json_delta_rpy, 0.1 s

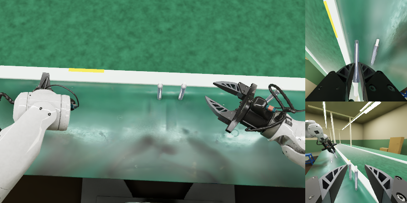R 371 -115 172, 50 87 -3, 87 -50 -1, 45. L 358 367 107, 39 39 -83, -92 9 -39, 14. Camera 95 34 889, 32 1 -95, 4 -100 0

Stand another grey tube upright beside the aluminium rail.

{"right": {"grip": 0.51}, "left": {"position": {"x": 7.2, "y": 10.3, "z": 0.1}, "rotation": {"roll": 4.8, "pitch": 1.0, "yaw": -4.3}, "grip": 0.00}}
